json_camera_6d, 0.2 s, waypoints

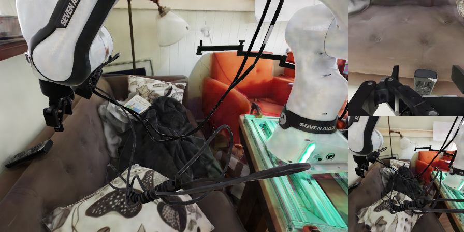R -350 17 542, -27 74 62, 11 66 -74, 74. Camera 694, 1 -86 -51
{"arm": {"position": [-0.350, 0.017, 0.542], "rotation": [0.956, 0.131, 0.262, 0.113, 0.660, -0.743], "gripper": 0.074}}

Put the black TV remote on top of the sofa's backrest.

{"arm": {"position": [-0.350, 0.017, 0.542], "rotation": [0.958, 0.122, 0.258, 0.118, 0.654, -0.747], "gripper": 0.074}}
